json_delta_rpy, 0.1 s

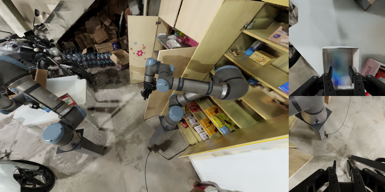R 167 -206 436, -29 7 -95, -52 83 22, 30. L 440 825 100, 0 0 -100, 87 -50 0, 45. Camera -274 -24 1078, 57 -21 -79, -21 -97 11

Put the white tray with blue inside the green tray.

{"left": {"position": {"x": -0.1, "y": 0.0, "z": 4.5}, "grip": 0.97}}
